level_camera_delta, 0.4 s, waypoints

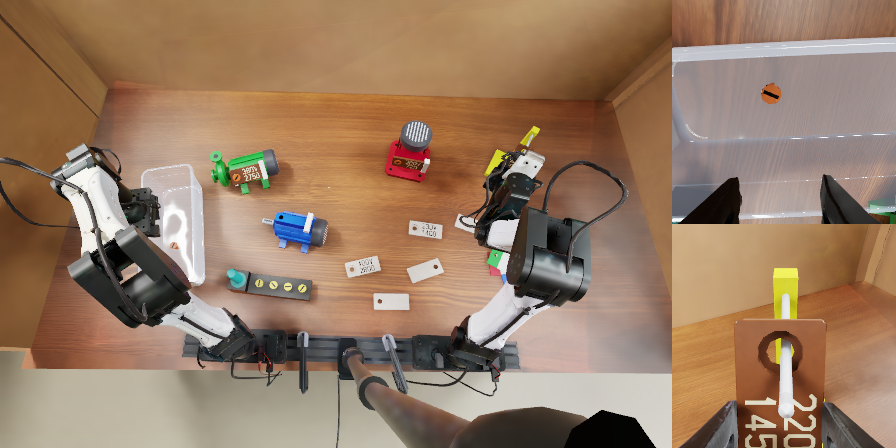R 441 801 468, 47 23 85, 87 1 -49, 40. L -422 780 297, 0 100 0, -14 0 99, 37. Camera 930, -1 93 36, 100 1 0

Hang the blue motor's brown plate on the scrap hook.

R507502507498500500490 L500500500500500500501
